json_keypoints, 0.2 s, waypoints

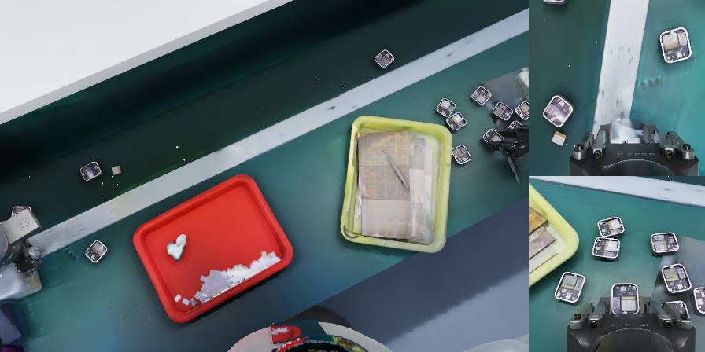R 492 -561 27, 41 28 -87, 55 -83 0, 38. L 326 540 38, 7 8 -99, -86 -49 -10, 43. Camera 123 40 1197, 28 -3 -96, -11 -99 0
{"right": {"points": [442.7, -594.5, 131.2, 475.9, -537.5, 26.9, 507.7, -585.5, 26.7]}, "left": {"points": [318.5, 530.6, 157.0, 299.2, 524.4, 34.6, 353.6, 555.6, 40.7]}}

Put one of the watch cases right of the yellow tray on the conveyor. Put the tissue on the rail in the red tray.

{"right": {"points": [443.9, -593.7, 166.6, 480.8, -541.1, 62.7, 506.4, -579.5, 62.5]}, "left": {"points": [329.2, 524.9, 196.8, 329.2, 529.4, 76.4, 346.5, 539.3, 78.5]}}
